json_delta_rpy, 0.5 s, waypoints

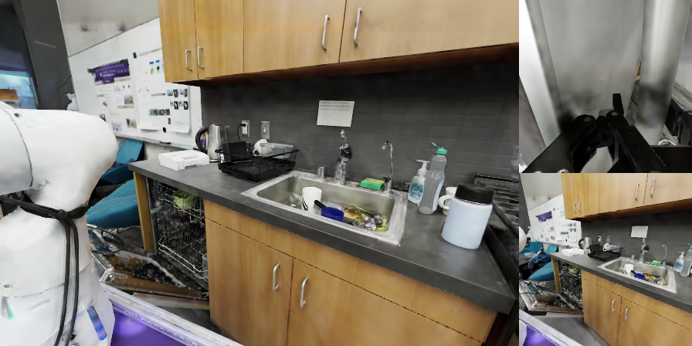R 242 506 -326, 89 8 -45, -45 11 -88, 41. Camera -153 -410 319, 91 32 -28, 34 -94 2

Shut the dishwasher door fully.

{"arm": {"position": {"x": 56.8, "y": -25.0, "z": 77.9}, "rotation": {"roll": 3.0, "pitch": 5.6, "yaw": 0.7}}}
